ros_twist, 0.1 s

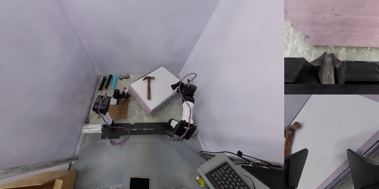R 341 -351 252, 93 15 -33, -4 -85 -52, 87. L 370 136 41, 56 -75 -36, -80 -60 1, 10. Camera -170 18 977, 51 -3 -86, -2 -100 3

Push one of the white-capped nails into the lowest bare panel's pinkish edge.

right_twist: {linear: {x: 0.000, y: 0.000, z: 0.000}, angular: {x: 0.00, y: 0.00, z: 0.00}}
right_gripper: {position: 0.087}
left_twist: {linear: {x: 0.000, y: 0.000, z: 0.000}, angular: {x: 0.00, y: 0.00, z: 0.00}}
left_gripper: {position: 0.003}
